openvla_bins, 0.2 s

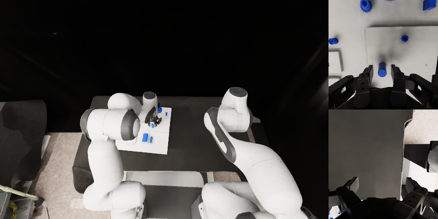R 292 124 1004, -1 60 80, -1 80 -60, 85. L -83 107 1324, 0 57 82, 100 8 -5, 34. Camera 1202, 0 -57 -82

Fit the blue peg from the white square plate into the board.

128 128 128 128 128 128 255 128 128 128 128 128 128 0
